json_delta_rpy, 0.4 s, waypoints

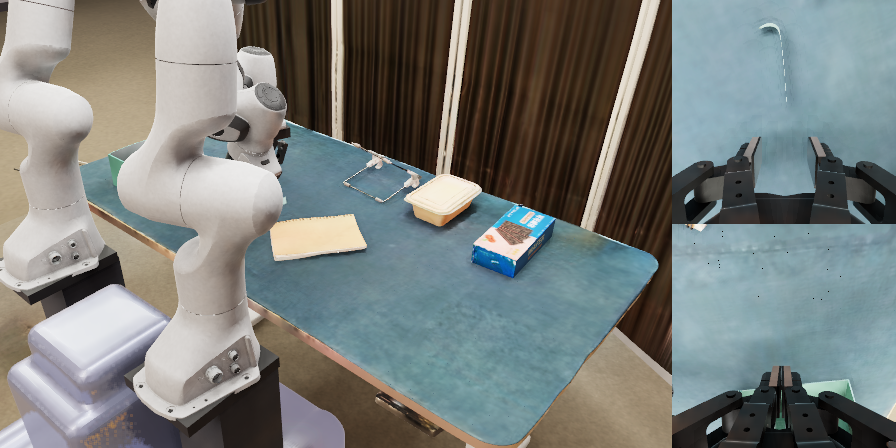R 331 96 85, 3 52 -85, -99 12 4, 1. L 493 150 42, 0 0 -100, -94 35 0, 35. Camera -487 -933 807, 64 55 -53, 65 -76 0

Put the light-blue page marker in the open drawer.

{"right": {"position": {"x": 1.1, "y": -62.1, "z": -1.9}, "rotation": {"roll": -6.1, "pitch": 1.7, "yaw": -6.2}, "grip": 0.00}, "left": {"position": {"x": -18.4, "y": -51.6, "z": -3.4}, "rotation": {"roll": 0.1, "pitch": 0.2, "yaw": 4.1}}}
